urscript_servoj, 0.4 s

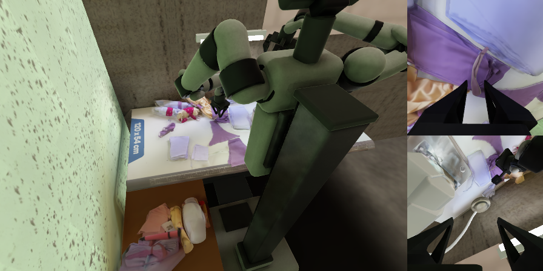R joints 45 106 99 -142 26 -1 -88, 355 -169 352, 28 3 -96, 63 75 21, 89. L joints -38 16 -64 -85 -7 72 -48, 428 47 28, -2 1 -100, -94 -33 1, 33. Camera -414 352 741, 69 -18 -70, -25 -97 0
servoj([0.7815, 1.8506, 1.7324, -2.4757, 0.4601, -0.0201, -1.5303]) # right
rq_move(3) # right
servoj([-0.6682, 0.2853, -1.1182, -1.4849, -0.1252, 1.2628, -0.8313]) # left
rq_move(160) # left

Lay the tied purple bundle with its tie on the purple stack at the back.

servoj([-0.7692, 0.5247, -1.0981, -1.7910, -0.0234, 1.3591, -0.8670]) # left
rq_move(147) # left
